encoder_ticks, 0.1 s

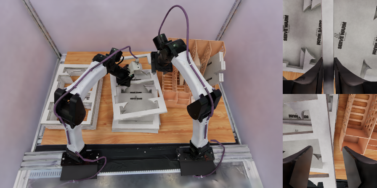R joints 27 115 129 -78 6 24, 387 -118 244, 43 9 -90, 4 -100 -8, 51. L joints -27 112 104 -57 32 48, 366 44 171, 7 -64 -77, -99 -14 3, 13. Camera -139 5 936, 49 -3 -87, -4 -100 2
2350,3352,3513,1160,2120,2320,51,1743,3321,3228,1400,2417,2593,13

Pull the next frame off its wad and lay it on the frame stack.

2348,3307,3432,1191,2067,2214,52,1750,3210,3097,1503,2324,2425,0
